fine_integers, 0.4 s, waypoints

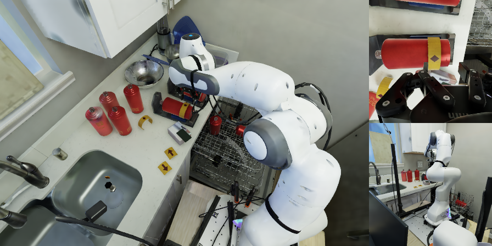R 521 -382 156, 0 4 -100, -100 -2 0, 60. Camera 249 197 878, 25 -50 -83, -89 -45 0
52068,-38171,15646,-22252,21751,432,6032

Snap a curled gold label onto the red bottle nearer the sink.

52825,-38292,18276,-22269,21642,336,6012
